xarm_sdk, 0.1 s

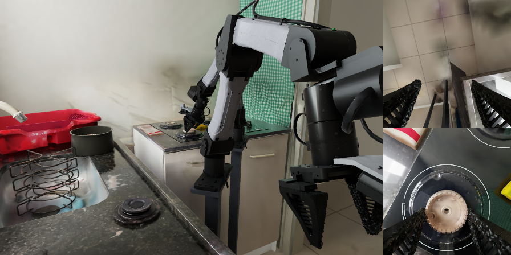R 284 -357 14, 41 -10 -91, -24 -97 0, 72. L -274 573 137, -19 26 -95, 80 60 0, 94. Camera -186 922 348, 33 -91 -23, -94 -34 0
right.set_servo_cartesian([283.5, -356.8, 13.7, -179.7, -24.9, -14.1])
right.set_gripper_position(655)
left.set_servo_cartesian([-274.3, 573.3, 136.6, 179.7, -19.1, 126.7])
left.set_gripper_position(846)

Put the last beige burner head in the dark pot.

right.set_servo_cartesian([299.7, -367.2, 52.2, -181.6, -29.6, -12.8])
right.set_gripper_position(521)
left.set_servo_cartesian([-274.2, 573.2, 136.8, 179.7, -19.1, 126.7])
left.set_gripper_position(850)
